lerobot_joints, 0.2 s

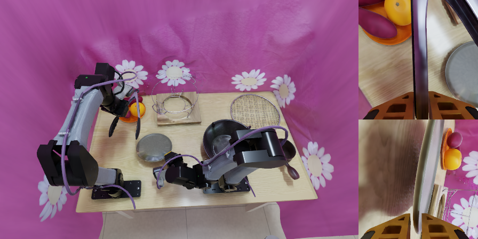R joints 90 78 9 26 48 -53, 123 15 54, 75 49 -45, 39 21 89, 6. L joints -4 76 74 -72 6 22, 268 194 205, 27 -12 -96, -44 -90 -1, 8. Camera -199 -13 848, 54 -4 -84, -5 -100 1
{"right_j1.pos": 90.1, "right_j2.pos": 77.5, "right_j3.pos": 9.1, "right_j4.pos": 26.2, "right_j5.pos": 48.4, "right_j6.pos": -53.3, "right_grip.pos": 6, "left_j1.pos": -3.9, "left_j2.pos": 76.3, "left_j3.pos": 74.4, "left_j4.pos": -72.0, "left_j5.pos": 6.3, "left_j6.pos": 21.7, "left_grip.pos": 8}

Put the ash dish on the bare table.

{"right_j1.pos": 89.6, "right_j2.pos": 80.0, "right_j3.pos": 10.6, "right_j4.pos": 22.7, "right_j5.pos": 47.5, "right_j6.pos": -53.0, "right_grip.pos": 0, "left_j1.pos": -3.9, "left_j2.pos": 76.3, "left_j3.pos": 74.4, "left_j4.pos": -72.0, "left_j5.pos": 6.3, "left_j6.pos": 21.7, "left_grip.pos": 0}
